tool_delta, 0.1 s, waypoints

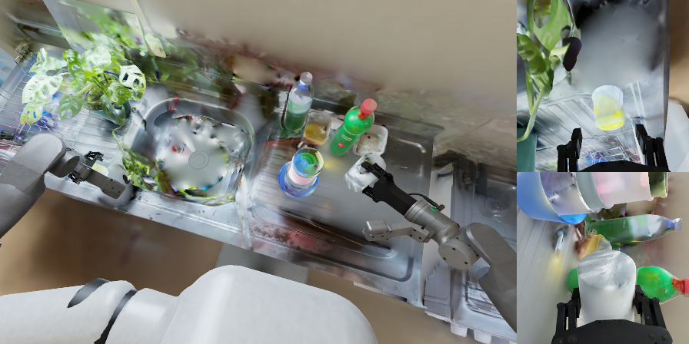R 281 633 198, -53 42 73, -9 -89 45, 62. L -506 712 243, -32 93 20, -52 0 -85, 67. Camera 923, 0 95 31, 100 0 0

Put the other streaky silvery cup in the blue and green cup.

R503578483482491454458 L500501500501501500502
